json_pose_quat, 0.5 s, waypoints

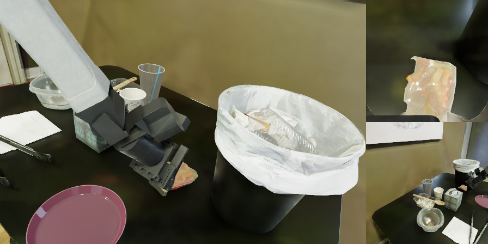R 364 -252 52, 67 -6 -74, 2 -100 10, 58. Camera 55 -490 474, 71 46 -53, 62 -77 15
{"arm": {"position": [0.364, -0.252, 0.052], "rotation": [0.042, 0.933, 0.024, 0.356], "gripper": 0.058}}

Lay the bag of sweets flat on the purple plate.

{"arm": {"position": [0.365, -0.252, 0.068], "rotation": [0.049, 0.926, 0.036, 0.372], "gripper": 0.040}}
